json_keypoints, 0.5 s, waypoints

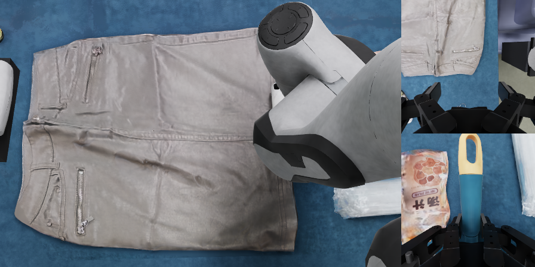R 473 -227 53, -1 -38 -92, -100 -1 1, 25. L 327 246 315, 0 -1 -100, -100 2 0, 85. Camera 152 0 869, 34 0 -94, -1 -100 0
{"right": {"points": [473.7, -180.8, 164.2, 495.4, -226.4, 53.1, 450.4, -226.7, 53.6]}, "left": {"points": [326.5, 246.8, 435.4, 274.1, 246.6, 315.4, 379.0, 244.8, 315.4]}}

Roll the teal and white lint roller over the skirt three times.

{"right": {"points": [474.5, -187.5, 159.7, 484.9, -231.1, 48.0, 464.9, -231.7, 48.1]}}
